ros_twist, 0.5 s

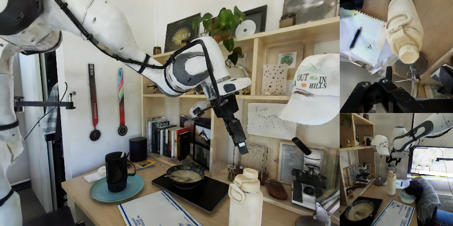R 570 -329 331, 23 -29 -93, 77 64 0, 70. Camera 88 -553 497, 65 75 -12, 76 -66 0

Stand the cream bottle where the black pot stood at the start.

finished: true
